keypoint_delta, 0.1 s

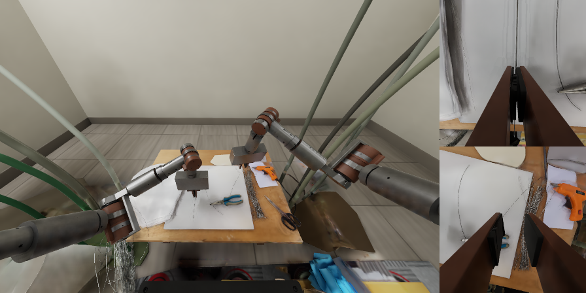R 113 524 531, -8 94 33, 97 0 22, 22. L -125 647 451, 0 100 1, 100 0 4, 2. Base. Camera 699, 0 61 79, 100 0 0

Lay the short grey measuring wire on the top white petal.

R500500500504500501496500499 L498499501496500500505500500 B500500500
